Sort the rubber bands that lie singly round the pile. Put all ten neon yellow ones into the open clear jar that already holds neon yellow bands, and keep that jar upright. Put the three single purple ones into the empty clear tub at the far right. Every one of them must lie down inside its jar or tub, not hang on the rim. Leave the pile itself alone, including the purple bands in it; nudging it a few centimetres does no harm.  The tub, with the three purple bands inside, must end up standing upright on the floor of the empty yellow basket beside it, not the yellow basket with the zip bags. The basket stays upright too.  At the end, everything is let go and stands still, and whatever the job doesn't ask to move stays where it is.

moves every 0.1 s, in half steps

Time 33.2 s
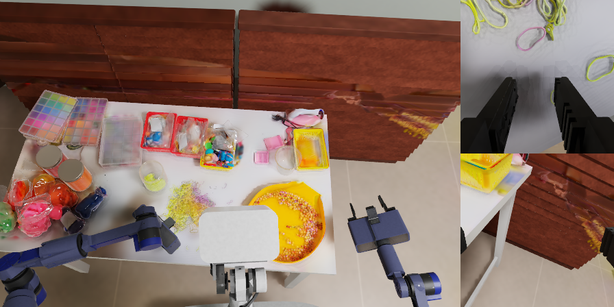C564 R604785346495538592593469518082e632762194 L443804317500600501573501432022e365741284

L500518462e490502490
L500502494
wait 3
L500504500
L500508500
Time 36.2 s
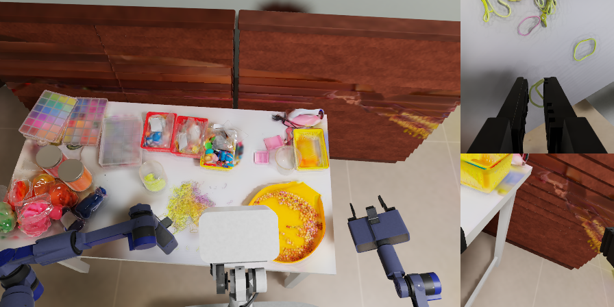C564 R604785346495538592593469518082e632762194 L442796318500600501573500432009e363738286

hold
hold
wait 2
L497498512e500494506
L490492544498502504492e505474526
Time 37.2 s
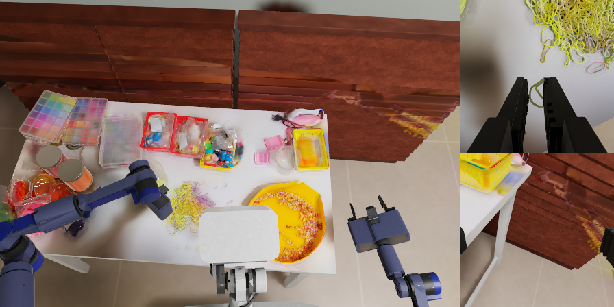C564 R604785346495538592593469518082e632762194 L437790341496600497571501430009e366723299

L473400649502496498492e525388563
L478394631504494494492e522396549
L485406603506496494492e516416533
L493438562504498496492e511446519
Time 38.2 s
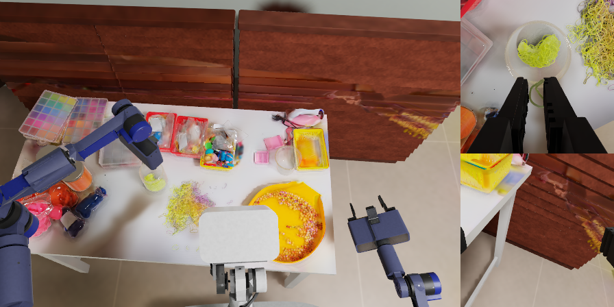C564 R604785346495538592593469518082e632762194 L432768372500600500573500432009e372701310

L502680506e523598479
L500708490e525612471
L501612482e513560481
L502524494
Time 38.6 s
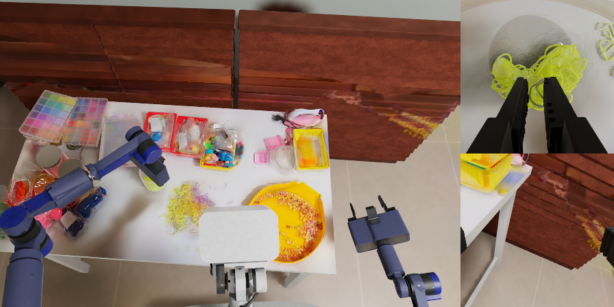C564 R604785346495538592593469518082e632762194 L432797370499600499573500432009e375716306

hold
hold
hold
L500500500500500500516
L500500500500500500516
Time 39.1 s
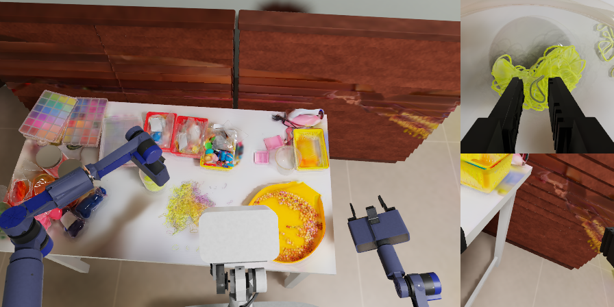C564 R604785346495538592593469518082e632762194 L432797370500600499573500432015e376716306

L500500500500500500509
L500498500
L500452500
L500404500
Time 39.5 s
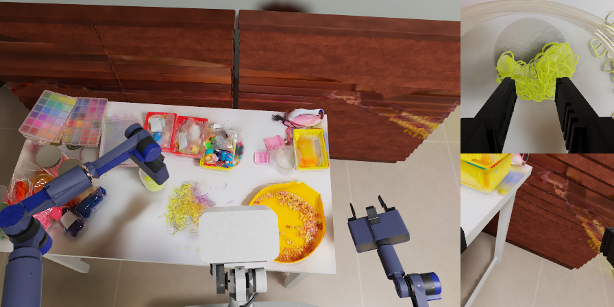C564 R604785346495538592593469518082e632762194 L432791370499600499573500432024e374714307

L505388486502500500505
L511392468502500500505
L521414441
L530432419
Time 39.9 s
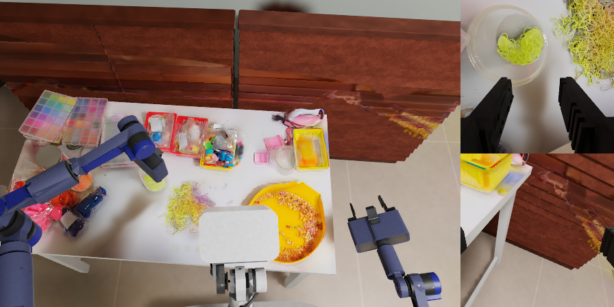C564 R604785346495538592593469518082e632762194 L435771364500600500573501432028e370707308

L518464449
L503490488
hold
hold
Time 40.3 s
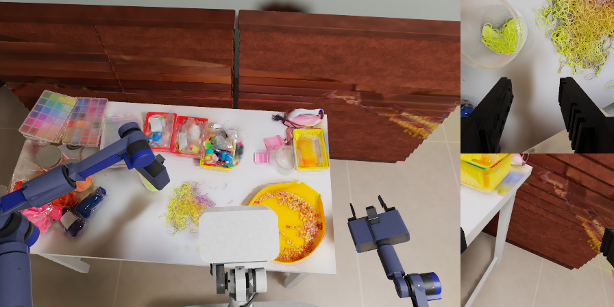C564 R604785346495538592593469518082e632762194 L438767356500600499573500432028e368706307

hold
L505520486e500512496
L518572449500498504500e501542486
L537624396502498508500e503574472
L553648350e504594458
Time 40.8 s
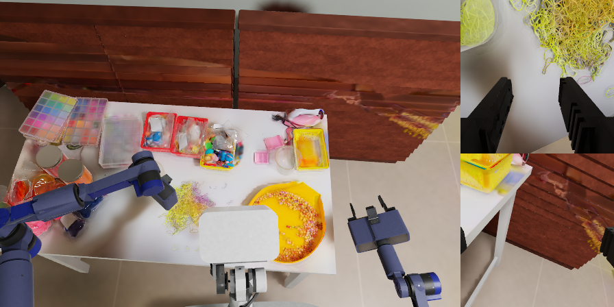C564 R604785346495538592593469518082e632762194 L443785342496600501574504433028e368716303

L562638329498504498500e502596450
L560604339496504492500e502582452
L539560388496502492500e500552466
L514524453e501522486
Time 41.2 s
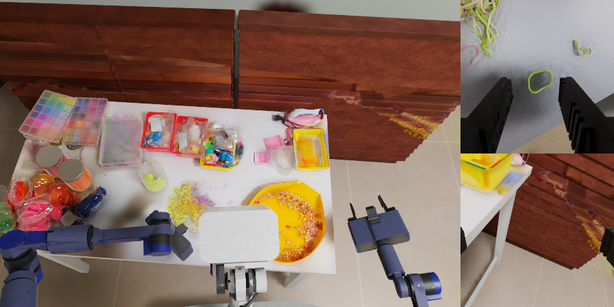C564 R604785346495538592593469518082e632762194 L453803314500600499573500432028e369731295

L502504492
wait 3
L500504500
L500508500
L500508500
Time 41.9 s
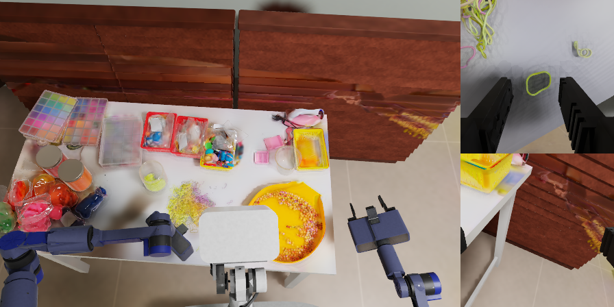C564 R604785346495538592593469518082e632762194 L453804314501600500573500432028e369731295

L498508500
L498506500
L500506500
L500508500
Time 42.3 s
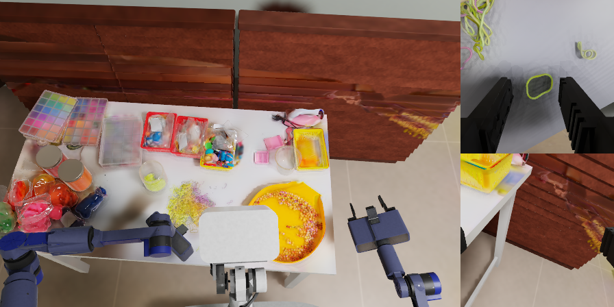C564 R604785346495538592593469518082e632762194 L453805314501600500573500432028e369732294

L500508498
L500508498
L500506500
L500506500
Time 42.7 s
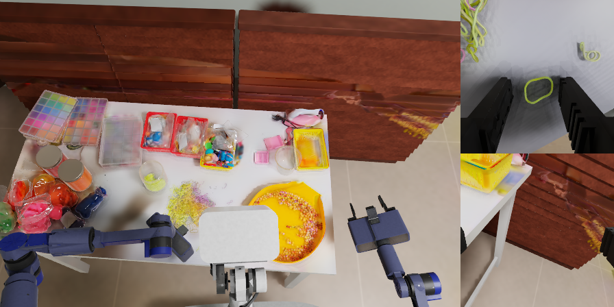C564 R604785346495538592593469518082e632762194 L453807314501600500573500432028e369732294

L500508500
L498506500
L500504500
L500506500
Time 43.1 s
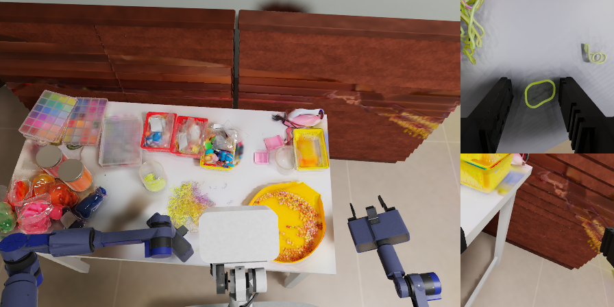C564 R604785346495538592593469518082e632762194 L453808314500600500573500432028e369732294

L500506500
L500504500
L500504500
L500500500
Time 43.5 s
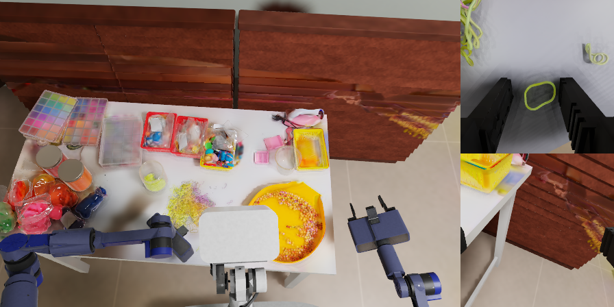C564 R604785346495538592593469518082e632762194 L453808314501600500573500432028e369733294

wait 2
L500498500
L498496498
hold
L500500500500500500472
L500500500500500500472
L495454512500500500483
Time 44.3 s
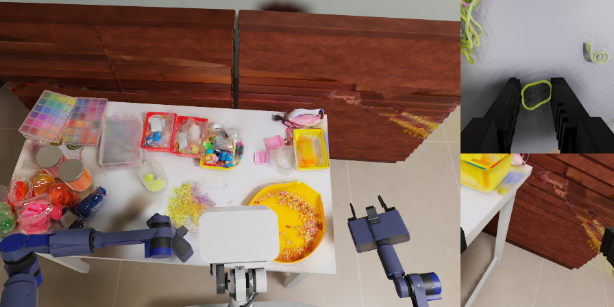C564 R604785346495538592593469518082e632762194 L453807314500600499573499432018e369732294

L491408524500500500483
L495436520502500500483
L500482506
hold
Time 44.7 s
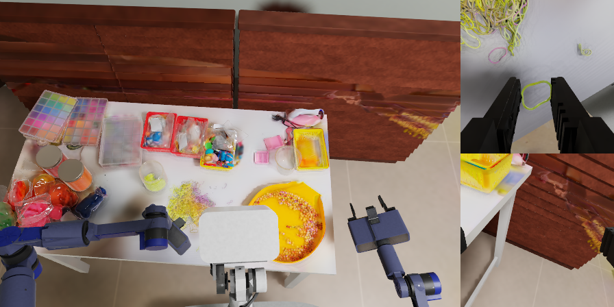C564 R604785346495538592593469518082e632762194 L452796317500600501573500432018e368728297

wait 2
L495498514e500496502
L484488553502500502490e504486510
L469472601502500506490e507472520
L458454636502498506490e513460531
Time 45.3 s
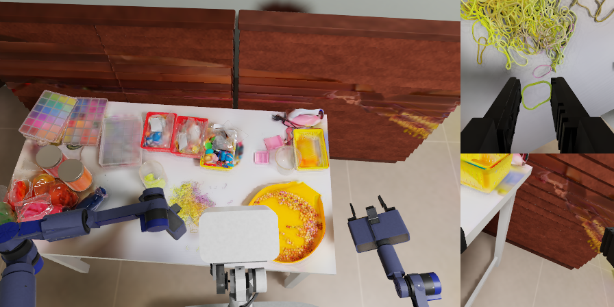C564 R604785346495538592593469518082e632762194 L447793332497600501573502432018e368724299

L451438652e513452533
L445426650e513448533
L446420634e513446531
L453422610500500496490e511452525
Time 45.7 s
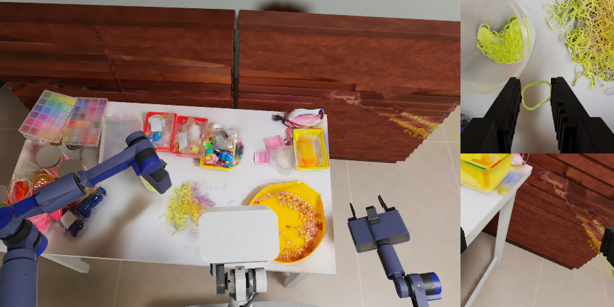C564 R604785346495538592593469518082e632762194 L435778361497600501573503432018e371714306

L464434580498500492490e507462518
L478460547e506476510
L493484518e504490504
L500496504
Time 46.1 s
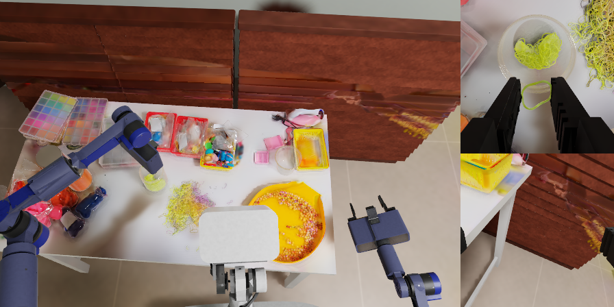C564 R604785346495538592593469518082e632762194 L431771370500600500573500432018e372710308

hold
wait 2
L502552502e506528492
L502654504e521580475
L498678494e524592467
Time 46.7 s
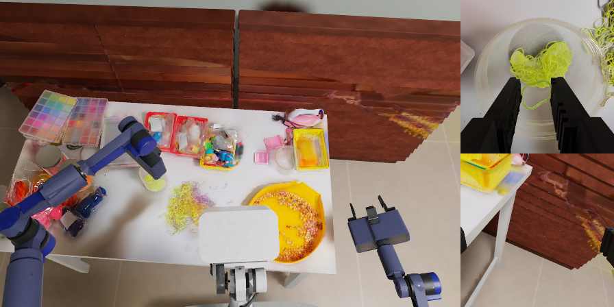C564 R604785346495538592593469518082e632762194 L431790371500600500573500432018e374717305

L499596486e511548480
L500522494
hold
hold
hold
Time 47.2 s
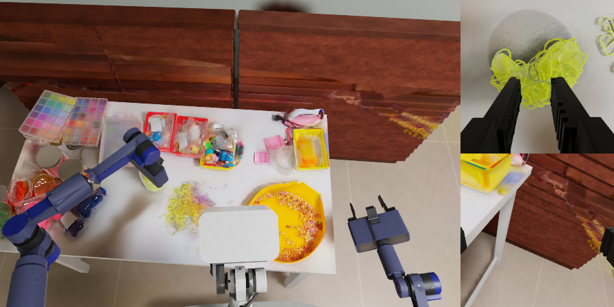C564 R604785346495538592593469518082e632762194 L431797369500600499573499432018e376722303

L500500500500500500514
L500498500500500500508
hold
hold
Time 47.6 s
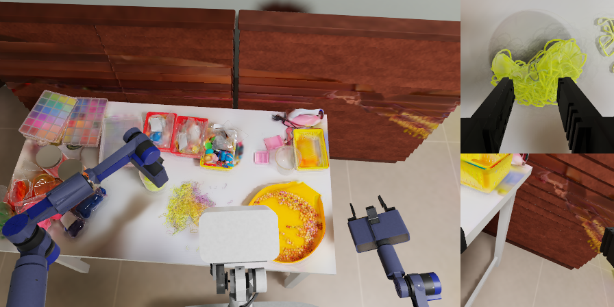C564 R604785346495538592593469518082e632762194 L431797369500600499573499432026e375722304

L500452500
L500404500
L506408494
L511434484
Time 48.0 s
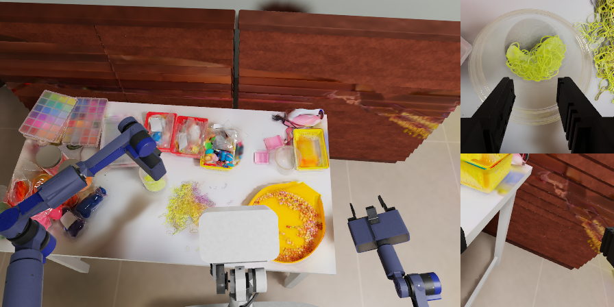C564 R604785346495538592593469518082e632762194 L432781369500600500573500432026e373716305

L526440453
L540440424
L544438416
L546440418
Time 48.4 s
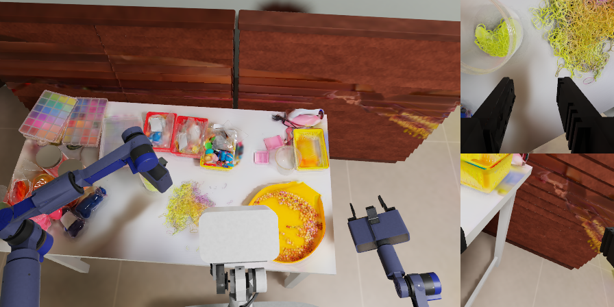C564 R604785346495538592593469518082e632762194 L440769353500600500574500432026e372715305

L526466453
L507490488
hold
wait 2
L509528484e504516494
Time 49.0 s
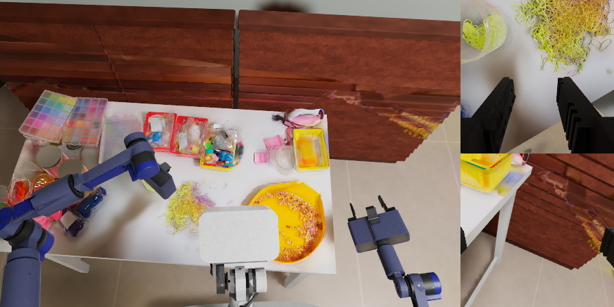C564 R604785346495538592593469518082e632762194 L443766349501600500573499432026e372715305

L535596444502498506500e515554479
L565662387500498506500e528594459
L587680342e533612443
L586652332498504496500e531602439
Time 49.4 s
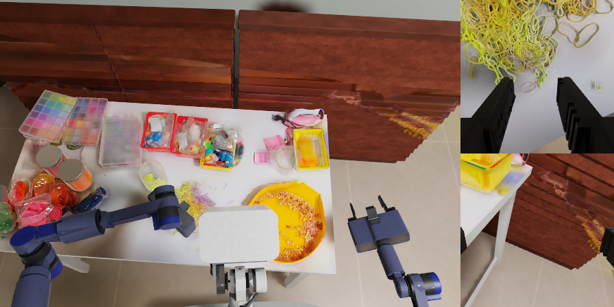C564 R604785346495538592593469518082e632762194 L457797325498600501574502433026e377732297

L562592375496506494500e520566455
L525536445e509526480
L504506490
hold
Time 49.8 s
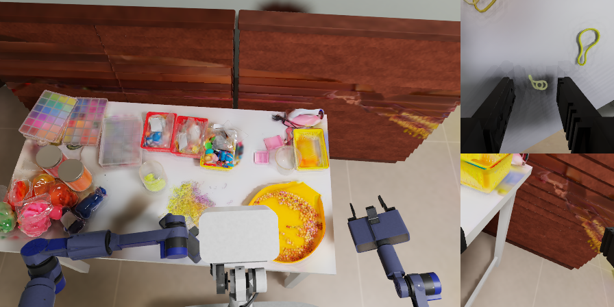C564 R604785346495538592593469518082e632762194 L462805313500600499573499431026e379740292

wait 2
L500504500
L502508500
L502508500
L502506500
L502508500
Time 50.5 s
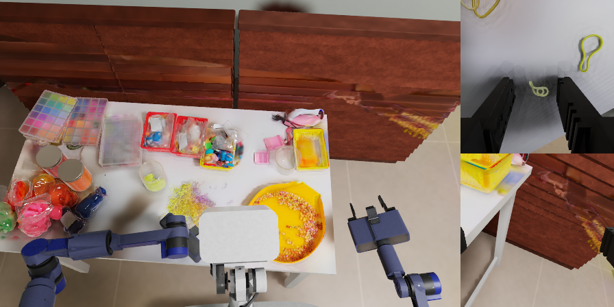C564 R604785346495538592593469518082e632762194 L463806314500600500573500432026e379740292

L500510500
L500508500
L500504500
L500504500
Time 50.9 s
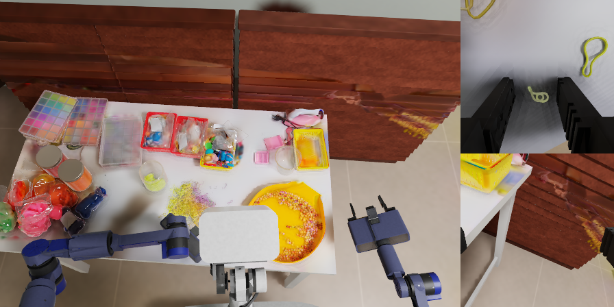C564 R604785346495538592593469518082e632762194 L463808314500600500573500432026e379740292

L500506500
L500506500
L500504500
L500500500
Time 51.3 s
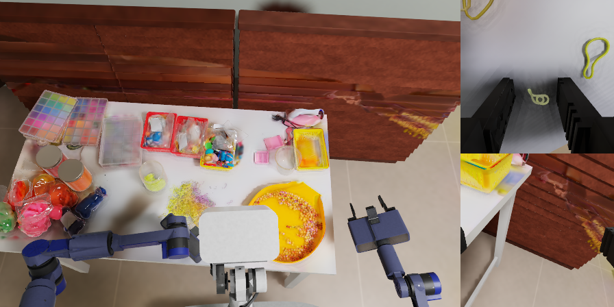C564 R604785346495538592593469518082e632762194 L463808314500600500573500431026e379740292

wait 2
L498498498
L498496498
hold
L500500500500500500474
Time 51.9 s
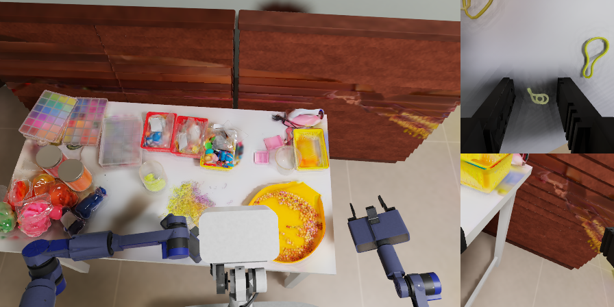C564 R604785346495538592593469518082e632762194 L463808314500600500573500431019e379740292

L500500500500500500474
L494454510500500500487
L489408522
L493436520
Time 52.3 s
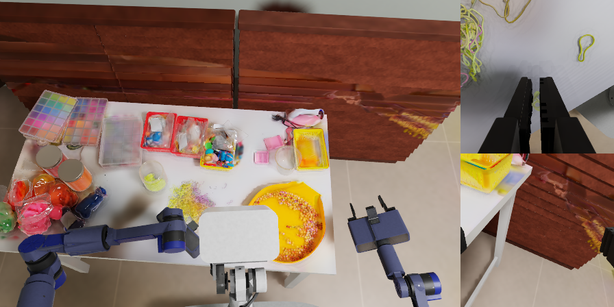C564 R604785346495538592593469518082e632762194 L462798316500600500573500431005e379737294

L500482506
hold
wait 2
L491500516e498492506
L471492559500502506496e495470520
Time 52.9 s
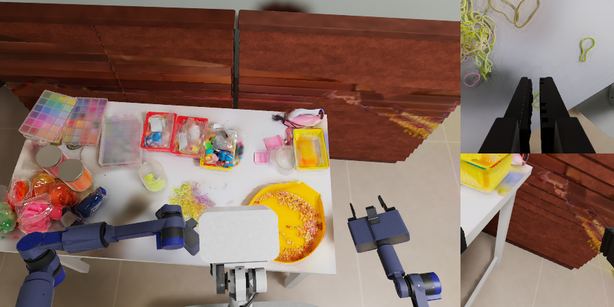C564 R604785346495538592593469518082e632762194 L460797319499600499572500431005e378734296

L447478612498502510496e492444538
L427456653498500508496e488420547
L416430672e484404547
L414410672502496498496e482400543
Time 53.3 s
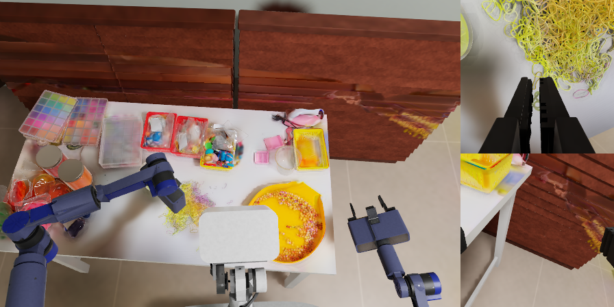C564 R604785346495538592593469518082e632762194 L444786350495600497571502430004e376719305

L423402653504496494496e484406533
L438408619504496492497e487422523
L463438572504496492497e491450514
L485474527e496480504
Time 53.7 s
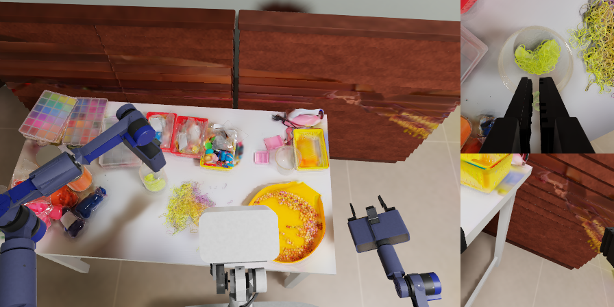C564 R604785346495538592593469518082e632762194 L433771372500600500573500432004e373704310

L496494506
hold
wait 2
L502554502e510524496
L502654502e523568485
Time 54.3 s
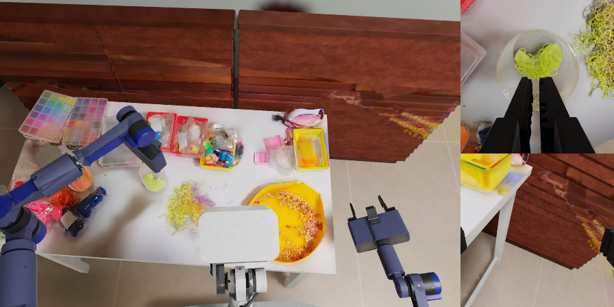C564 R604785346495538592593469518082e632762194 L433780373501600501573500432004e374707309

L500678494e527578481
L500594490e517542489
L500520496
hold
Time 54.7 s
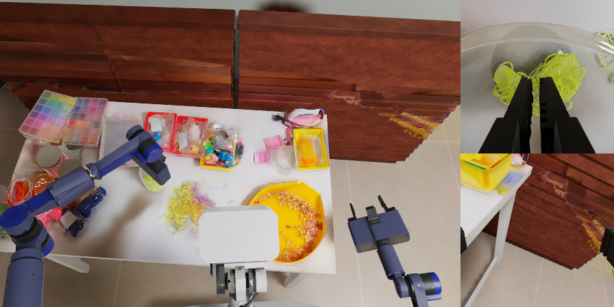C564 R604785346495538592593469518082e632762194 L433797371500600500574500432004e376716307

hold
hold
L500500500500500500518
L500498500500500500518
L500498500500500500511
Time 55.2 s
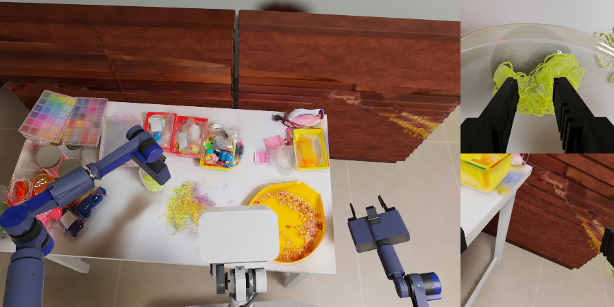C564 R604785346495538592593469518082e632762194 L433797371500600500573500432021e376715307

hold
L500452500500516500500
L500404500500534500500
L511386488500538500500
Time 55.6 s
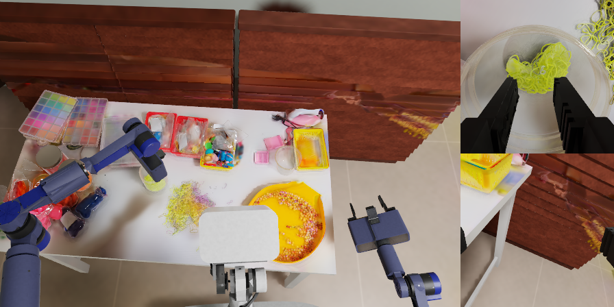C564 R604785346495538592593469518082e632762194 L434785371500600500561500421021e374711308

L521392471500536500500
L515438481500520500500
L502482498
hold
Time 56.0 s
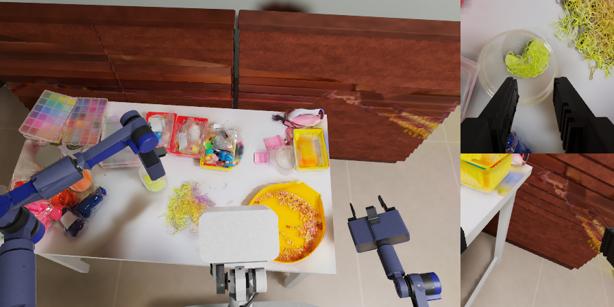C564 R604785346495538592593469518082e632762194 L436773368500600500551499414021e373705309

hold
hold
L509512488e502506498
L536542456500502506500e512524497
L568576415500506508500e526546493
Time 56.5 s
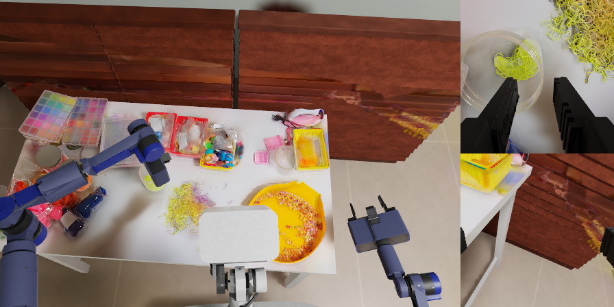C564 R604785346495538592593469518082e632762194 L441779362497600500551501414021e375709309

L596598374500510506500e535564488
L607600343500512504500e539574482
L610590327500514498500e541574478
L602570331500512494500e537568476
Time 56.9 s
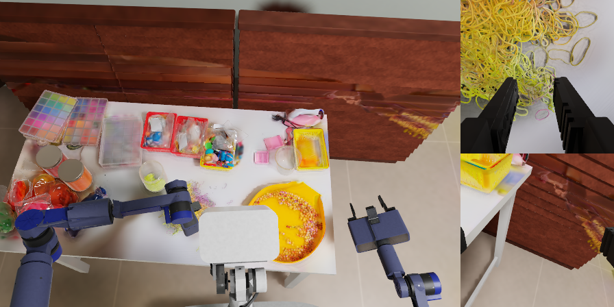C564 R604785346495538592593469518082e632762194 L463798329496600501544502410021e382722305

L579546357498508492500e531554477
L548524408498506494500e519534485
L518508465e508512494
L504502494
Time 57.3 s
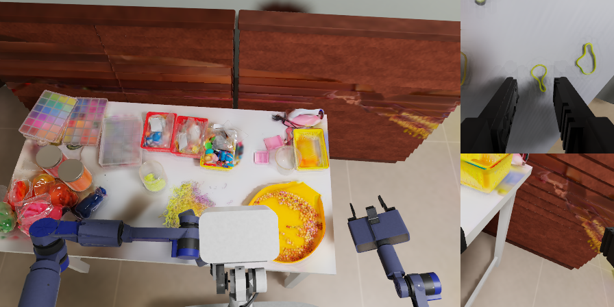C564 R604785346495538592593469518082e632762194 L472803313500600500540500409021e386729302

hold
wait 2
L500504500
L500506500
L500508500
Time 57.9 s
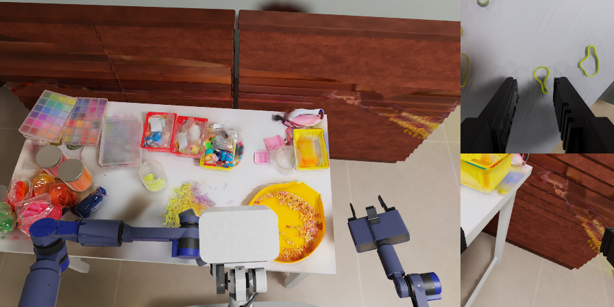C564 R604785346495538592593469518082e632762194 L472804313500600500541500409021e386729302

L500508498
L500506498
L500506500
L502508500
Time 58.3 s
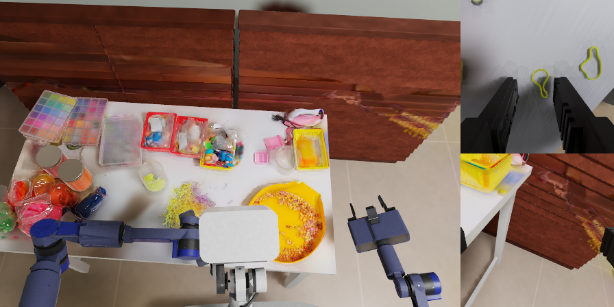C564 R604785346495538592593469518082e632762194 L472805313500600500541500409021e386730302

L502508500
L500508498
L500506498
L500506500
